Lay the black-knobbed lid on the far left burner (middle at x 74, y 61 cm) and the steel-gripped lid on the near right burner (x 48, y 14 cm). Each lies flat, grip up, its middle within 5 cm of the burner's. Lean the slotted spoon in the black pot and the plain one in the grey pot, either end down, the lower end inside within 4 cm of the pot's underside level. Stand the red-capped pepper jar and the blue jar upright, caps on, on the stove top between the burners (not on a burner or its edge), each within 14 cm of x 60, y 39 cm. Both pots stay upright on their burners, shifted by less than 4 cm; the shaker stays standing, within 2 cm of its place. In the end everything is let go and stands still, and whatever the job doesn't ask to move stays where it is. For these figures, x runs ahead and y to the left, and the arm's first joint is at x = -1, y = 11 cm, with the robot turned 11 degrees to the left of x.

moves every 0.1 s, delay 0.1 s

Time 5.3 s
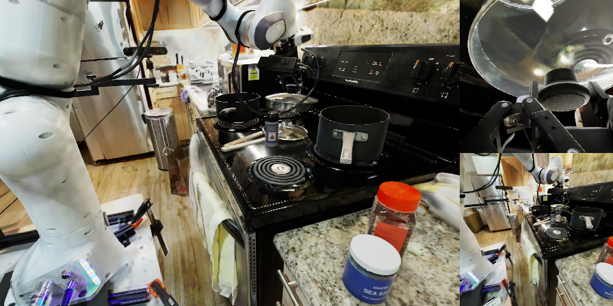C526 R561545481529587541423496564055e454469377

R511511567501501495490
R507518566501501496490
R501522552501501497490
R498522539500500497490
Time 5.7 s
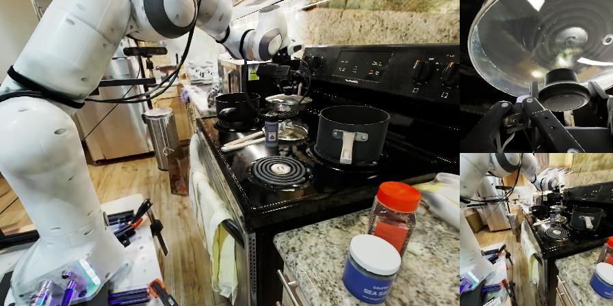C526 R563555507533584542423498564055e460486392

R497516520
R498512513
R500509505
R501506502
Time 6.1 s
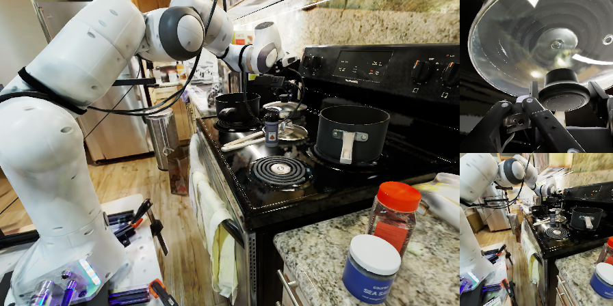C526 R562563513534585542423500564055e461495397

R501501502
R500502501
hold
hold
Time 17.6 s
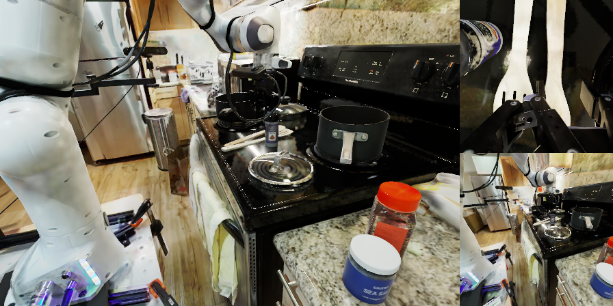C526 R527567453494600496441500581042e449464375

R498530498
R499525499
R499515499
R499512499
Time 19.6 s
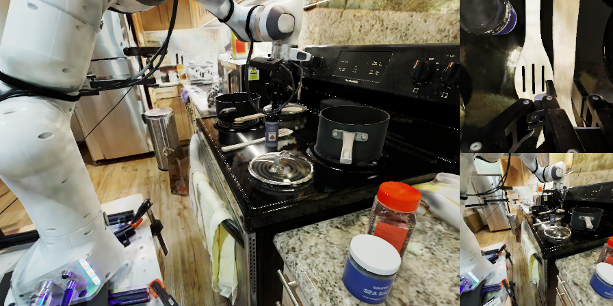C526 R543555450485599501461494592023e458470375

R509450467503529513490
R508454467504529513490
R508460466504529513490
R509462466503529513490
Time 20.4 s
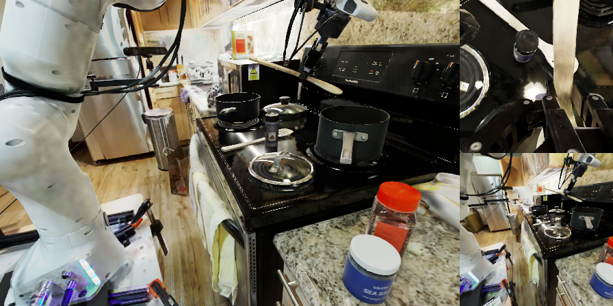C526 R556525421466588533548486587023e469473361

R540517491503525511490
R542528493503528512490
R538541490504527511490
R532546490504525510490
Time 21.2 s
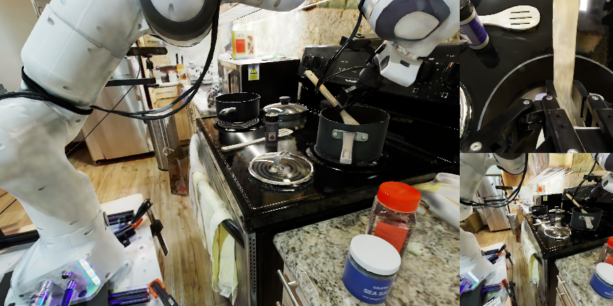C526 R579552412472577558590500543023e481487354

R503511496
R502509497
R501505499
R501504500
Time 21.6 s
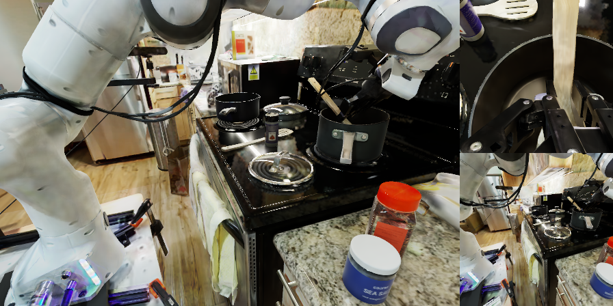C526 R580557410472576558591500542023e482488354

hold
hold
R500498501
R500498501
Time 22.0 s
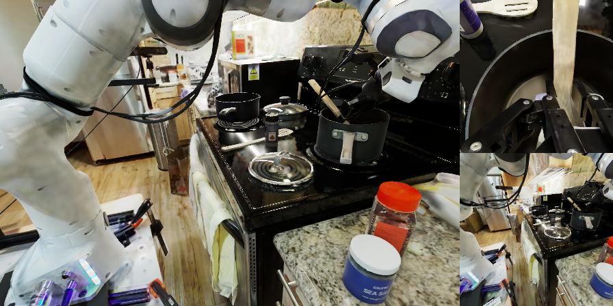C526 R581557410472576558591500542023e482488354

hold
hold
hold
hold
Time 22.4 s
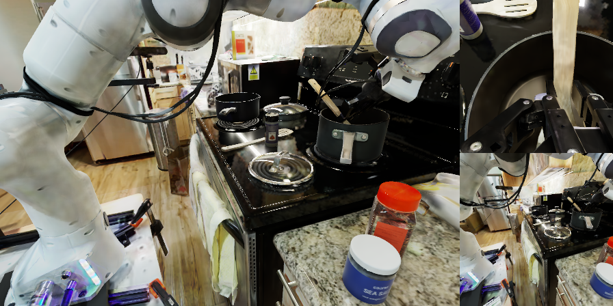C526 R581557410472576559590500543023e482488354

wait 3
R500500500500500500517
R500500500500500500517
R501490497499500500517
R503480494499499499509
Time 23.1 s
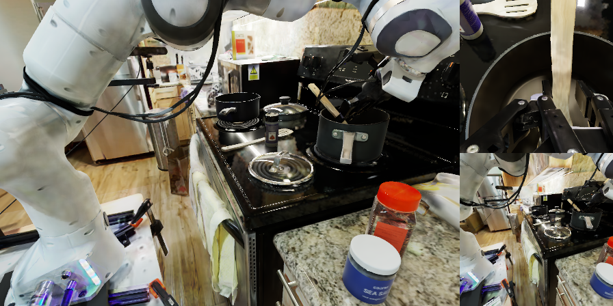C526 R581556410473576559590500543039e481487354

R494467493498494497500
R485462494498489494500
R462465504496481490500
R446472511494475487500
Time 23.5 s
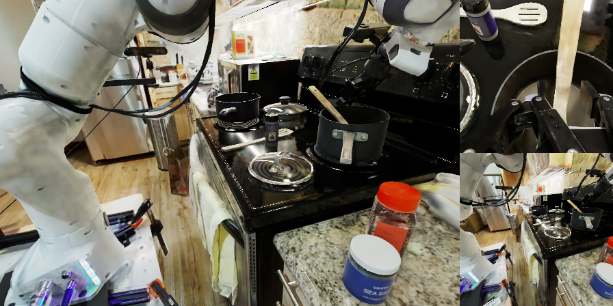C526 R575540409471580552582493557041e475480354

R435486515493472485500
R440494512494471483500
R442504507494471483500
R444507507494471483500
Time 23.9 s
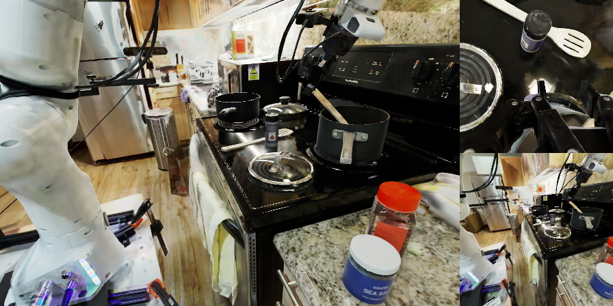C526 R549535414472591532547484587041e454461356

R444512509494471483500
R446517509494471483500
R450526512494470483500
R451531516494470482500
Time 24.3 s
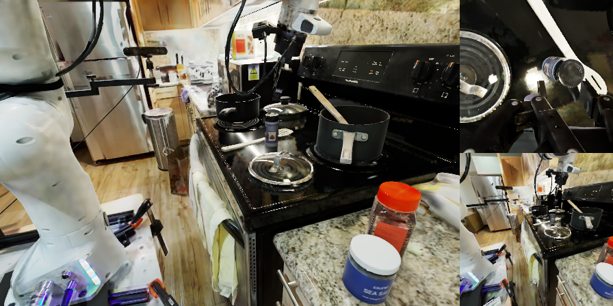C526 R529540418482597516507485599041e436452354

R457542520494472483500
R462548520495474484500
R478546515496481489500
R490538510498488492500
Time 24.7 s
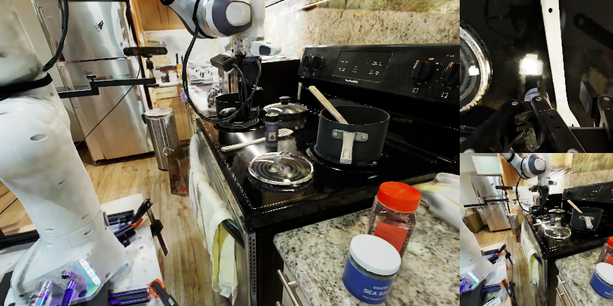C526 R510559428502600504463497593041e424449353

R501524503499493495500
R501518503499495497500
R500508502
R501502502
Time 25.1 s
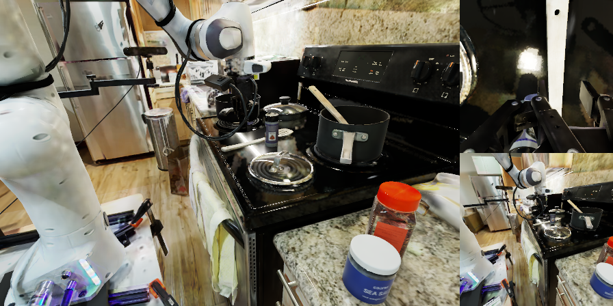C526 R510567428505600503456500590041e426449354

R501499502
hold
hold
hold
hold
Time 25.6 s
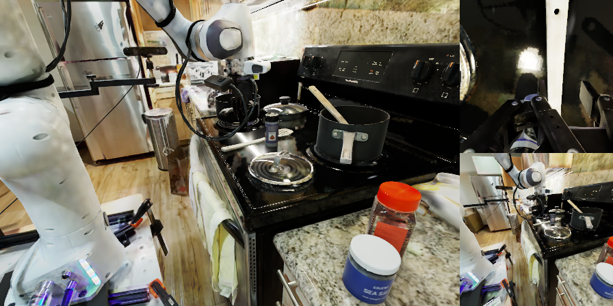C526 R510566429506600503456500590041e426449355

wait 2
R502512500501501498500
R503524501502501496500
R502530500502501497500
R501524501
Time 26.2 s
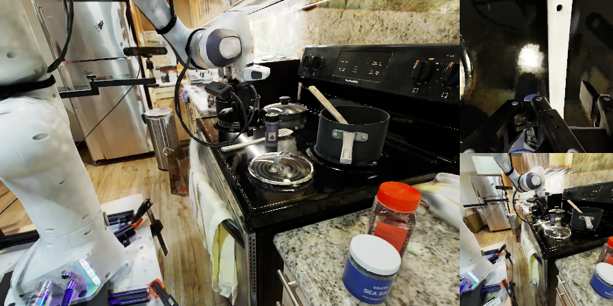C526 R511574429509599505457500590041e428450356

R502513500
R502510501
R501508500
R501507500
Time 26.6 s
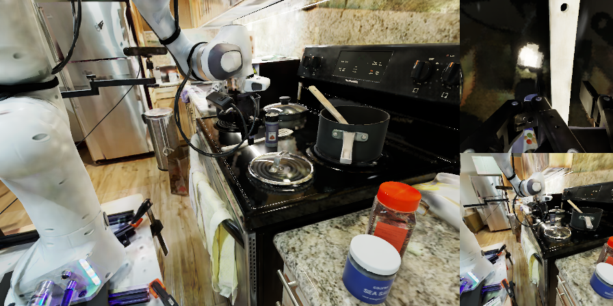C526 R511579429509599505457499590041e431451358

R500503499500500499460
R500502499500500499460
R500500499500500500464
R499499500500500500473
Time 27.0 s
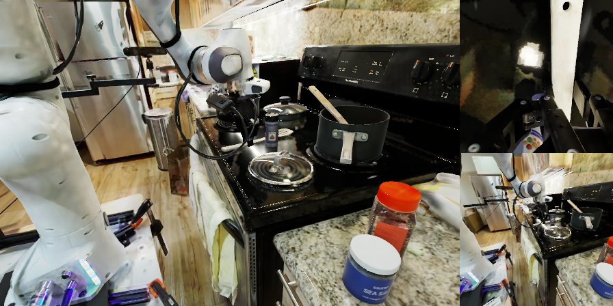C526 R512580429510599505457500590021e432451359

R499499500500500500479
R499500500500500500480
R499500499500500500480
hold
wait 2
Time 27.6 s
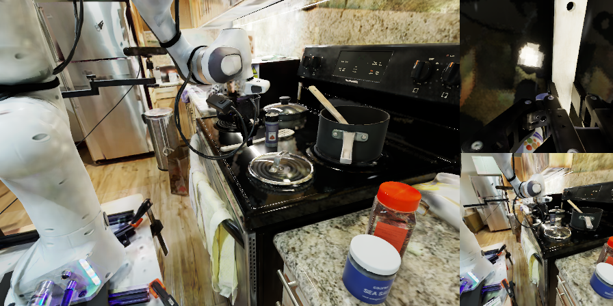C526 R511580429510599505457500590021e432451358

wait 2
R500490500
R500480500
R498463502
R497455505
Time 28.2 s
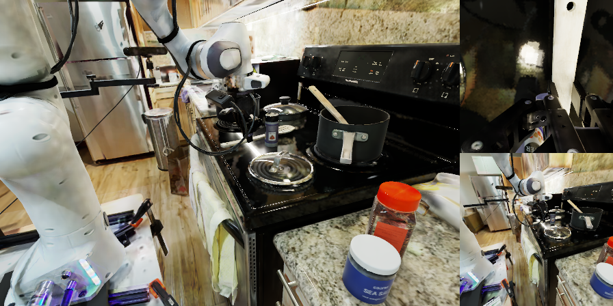C526 R511573429510599505457500590021e428450356

R492445512498500503490
R488440516497501505490
R485436522497502508490
R484438523497502508490
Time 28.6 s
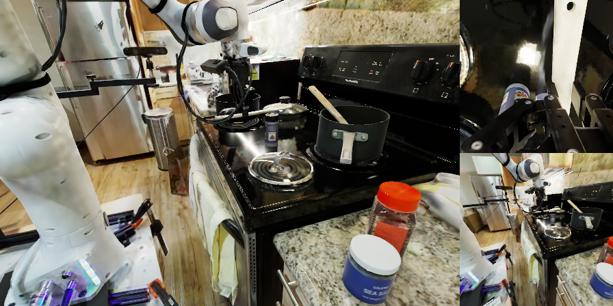C526 R507548435505600503458500591021e422448354

R480446530496502509490
R476450537495503509490
R470464547495503510490
R469474551495503510490
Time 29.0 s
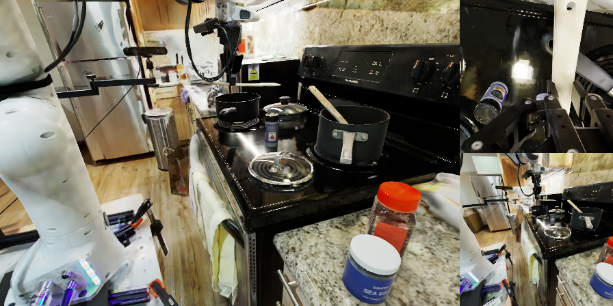C526 R496527450492600497462500592021e426451360

R468493556495503511490
R469503558495503510490
R474514559496503510490
R477519559496503509490
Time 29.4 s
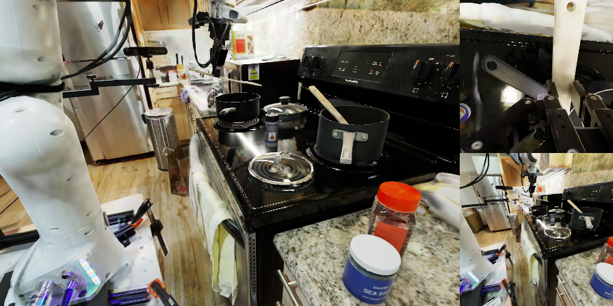C526 R483528473478597492465500594021e438460376

R487528555496503508490
R496535551496502507490
R506534536498501505490
R510529523498501504490
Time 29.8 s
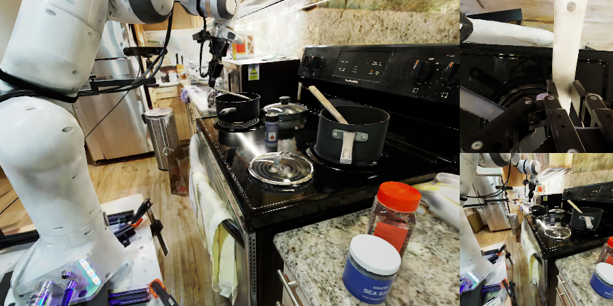C526 R479543494468594488468501595021e448476393

R511520509
R509516505
R507513503
R506510502
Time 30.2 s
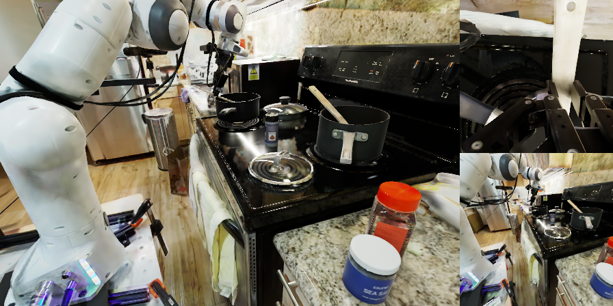C526 R482550496466593487469502595021e451486399

R506507501
R505506501
R504503501
R502501501
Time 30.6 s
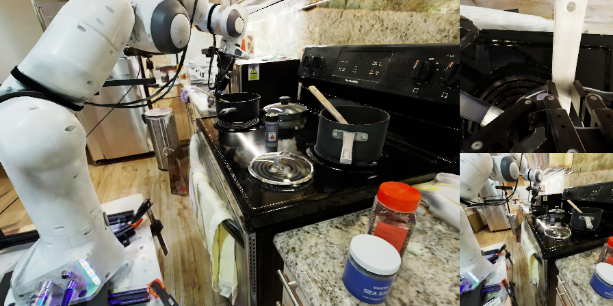C526 R483553497466593487469502595021e452488400

R502500500
hold
R502501499
R502501499
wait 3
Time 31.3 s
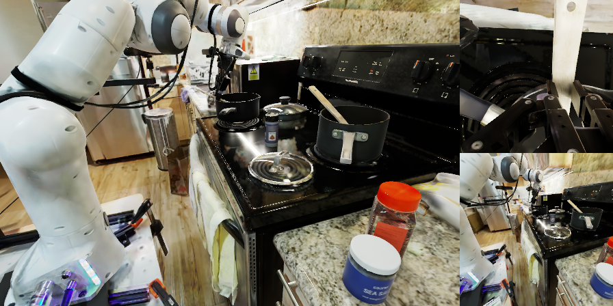C526 R484553497466593487469502595021e452488400

hold
R500500500500500501520
R500499500500500501520
R502489501500500501520
R503478502500500500511
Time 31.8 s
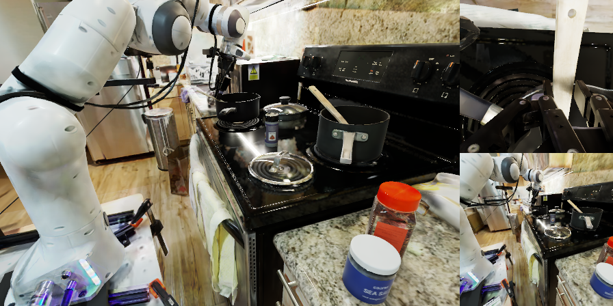C526 R484552497466593487468501595037e452488400

R510473489500501500508
R516476476
R524486455500502499523
R515494467500502500518
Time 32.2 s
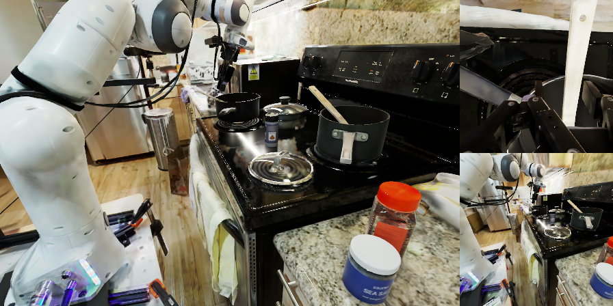C526 R491542488466593487470502595046e453483395

R515500460500504499517
R520503452500506497527
R530502433500507496519
R528502430501508497524
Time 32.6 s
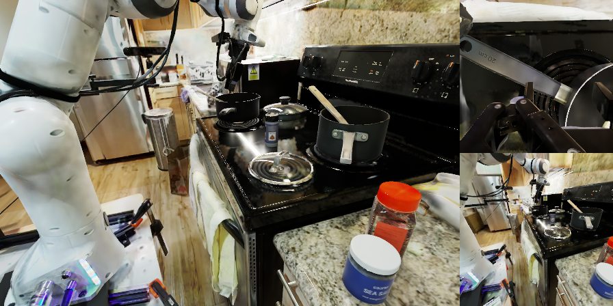C526 R500541467469594489477504597073e450469381

R525507437500509496515
R525509438501510495507
R526506435501510495500
R527504435501510495500
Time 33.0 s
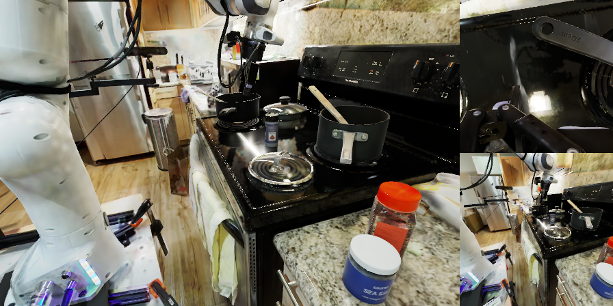C526 R512543440474596493492505600088e443457366

R527505437500511495500
R528505437500511495500
R528504436500511495500
R529503436500511494500
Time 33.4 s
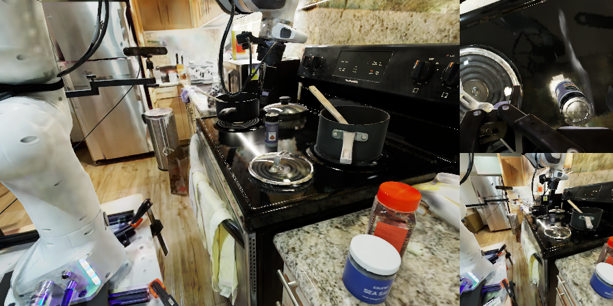C526 R524545414480598497508505600088e437452356

R529502436500511494500
R528501436500511494500
R529500436500511495500
R529500436500510495500
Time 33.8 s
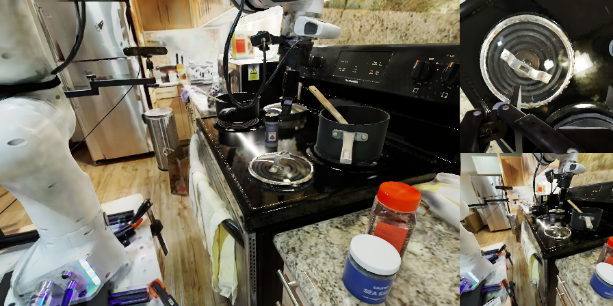C526 R536545387488599499525504597088e434450350

R529500437500510495500
R529499436500510495500
R529499437500509495500
R530500438500508496500
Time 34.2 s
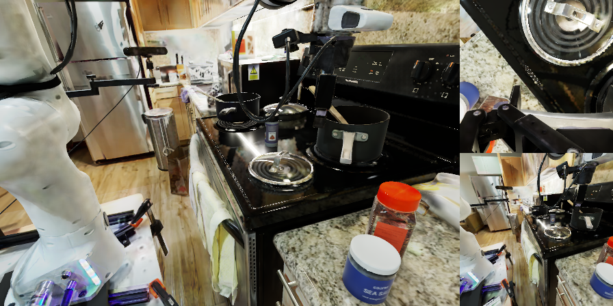C526 R548544360495600500539502592088e436451346

R531501437500507497500
R531504439500506497500
R530507441501506497500
R523513455501504498500
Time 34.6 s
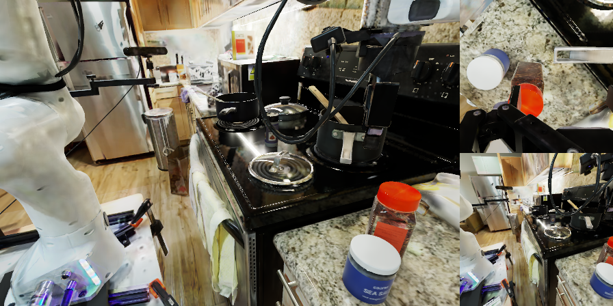C526 R561546334500600499548501588088e443453343

R517516467
R510515486
R505513494
R502506498
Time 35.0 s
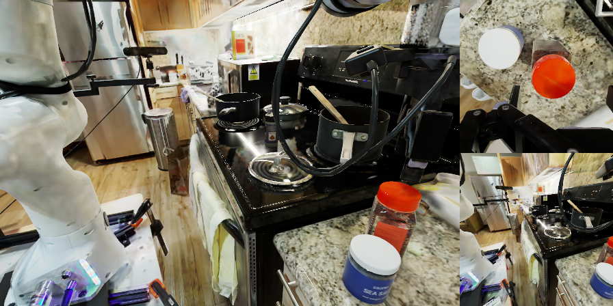C526 R565552325500600500549500587088e449456341

R500502499
hold
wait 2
R498511498501499500500
R496523496
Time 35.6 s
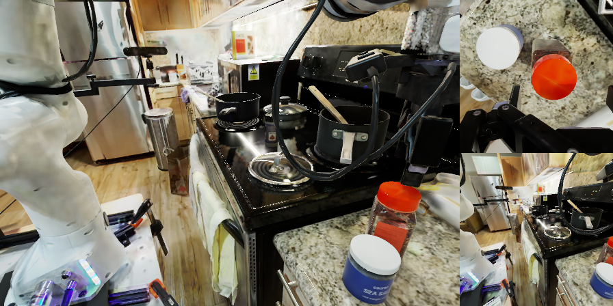C526 R565554325500600500548500588088e450456341

R498532496
R501530499
R501522501
R500517501
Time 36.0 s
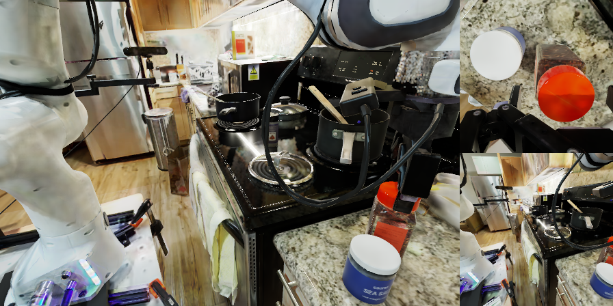C526 R564565324500600500548500588088e452458342

R500512500
R501510500
R501507500
R501506501
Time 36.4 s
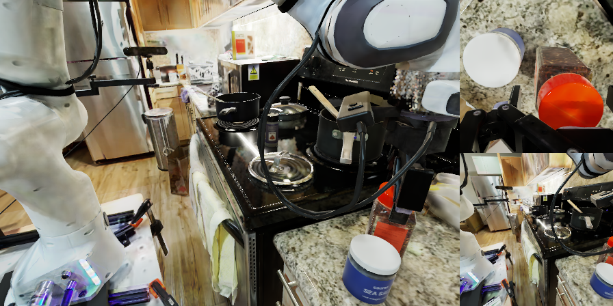C526 R564570324500600500548500588088e454458342

R501503501500500500460
R501502500500500500460
R501501500500500500460
R501501499500500500460
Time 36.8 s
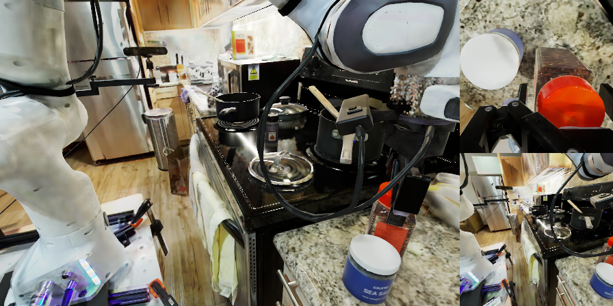C526 R564570324500600500548500588066e454459342

R501501499500500500460
R501501499500500500460
R500501500500500500460
R500501500500500500460
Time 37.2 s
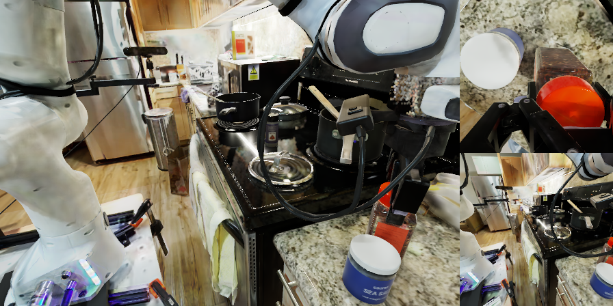C526 R564570324500600500548500588059e454458342

hold
R501491501
R502481502
R509461510
R513448517
R517441526
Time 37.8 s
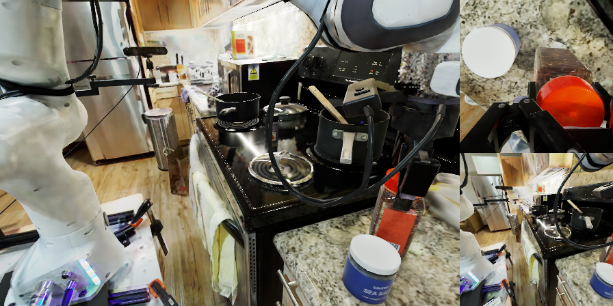C526 R568558328501600501547499588059e453458342

R517442530
R513443535
R510444540
R502450546
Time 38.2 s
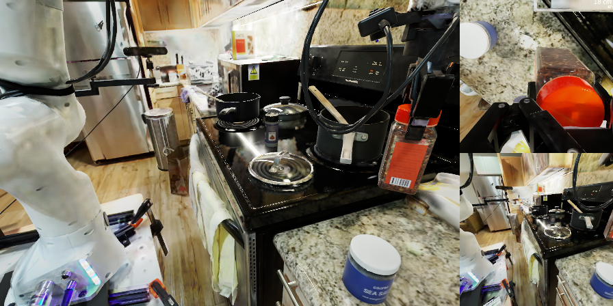C526 R574535343500600501547499588059e453458345

R497454550
R489463554
R483468556
R477475558
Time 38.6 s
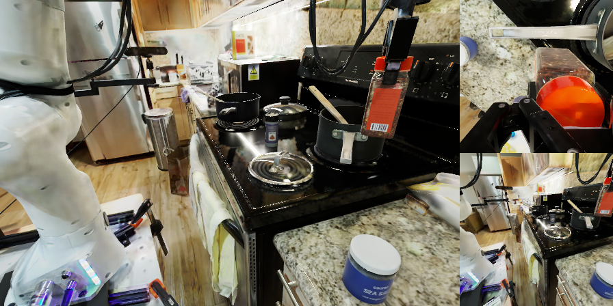C526 R571520366500600501547499588059e452458350

R475480559
R473487559
R472491559
R472496559
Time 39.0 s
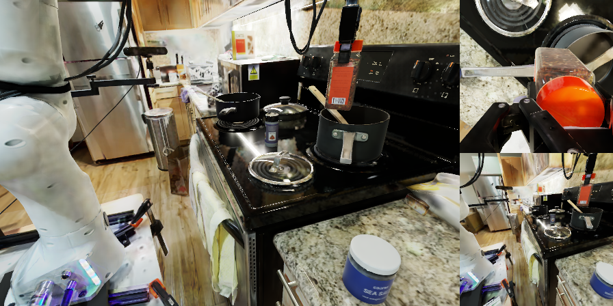C526 R561514391500600501547499588059e447456355

R473498560
R475504560
R478507561
R484515560
